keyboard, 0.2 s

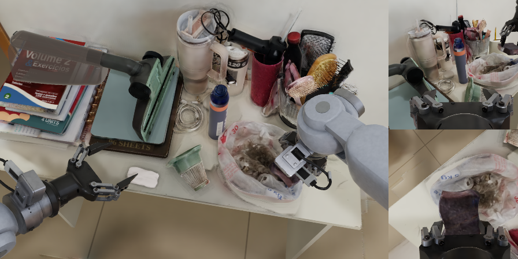R 239 838 390, 7 97 25, -69 -13 71, 68. L -151 764 356, 65 43 63, 65 12 -75, 90. Camera 965, 0 87 49, 100 0 0

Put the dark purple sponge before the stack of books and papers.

R> a55 r9 w10 e4 j1 x41 L> d52 f7 w1 e2 j2
